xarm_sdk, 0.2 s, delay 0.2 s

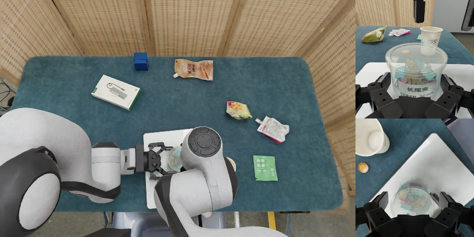R 331 -85 121, 0 0 -100, -78 62 0, 85. L 360 -24 40, 11 -96 -27, -99 -12 0, 82. Camera 218 -25 869, 36 -1 -93, 3 -100 2
right.set_servo_cartesian([330.6, -85.0, 121.3, 179.7, 0.1, -128.6])
right.set_gripper_position(849)
left.set_servo_cartesian([359.6, -24.5, 40.5, 179.5, -74.0, -82.9])
left.set_gripper_position(822)

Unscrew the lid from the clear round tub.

right.set_servo_cartesian([331.7, -87.0, 105.4, 179.9, 0.0, -128.4])
left.set_servo_cartesian([360.1, -24.1, 40.5, 179.5, -74.0, -82.9])
left.set_gripper_position(596)
